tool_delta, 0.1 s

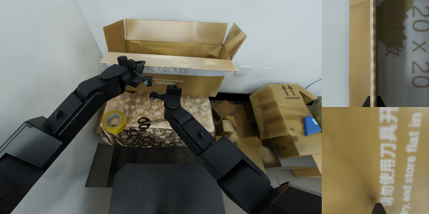R 63 509 401, 15 28 95, 5 -96 28, 0. L -74 356 397, 51 24 83, -2 96 -26, 4. Base. Camera 653, -1 87 49, 100 1 0

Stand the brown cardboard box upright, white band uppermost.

R500492508504499503500 L498509502501500501496 B500500500
